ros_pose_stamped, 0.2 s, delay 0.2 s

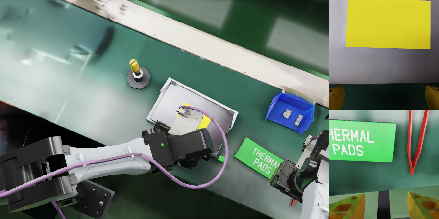R 218 -257 103, 0 0 -100, -10 -99 0, 40. L 225 23 51, 40 -6 -91, -9 -100 3, 80. Camera 57 -7 1064, 22 9 -97, 39 -92 0
right_pose: {position: {x: 0.2179, y: -0.2569, z: 0.1031}, orientation: {x: -0.999, y: 0.052, z: 0.001, w: 0.000}}
right_gripper: {position: 0.0396}
left_pose: {position: {x: 0.2254, y: 0.0227, z: 0.0512}, orientation: {x: 0.977, y: -0.041, z: 0.207, w: 0.023}}
left_gripper: {position: 0.0798}

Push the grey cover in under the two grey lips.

right_pose: {position: {x: 0.2179, y: -0.2570, z: 0.1030}, orientation: {x: -0.999, y: 0.053, z: 0.001, w: 0.000}}
right_gripper: {position: 0.0395}
left_pose: {position: {x: 0.2076, y: 0.0331, z: 0.0833}, orientation: {x: 0.981, y: -0.055, z: 0.187, w: 0.007}}
left_gripper: {position: 0.0804}
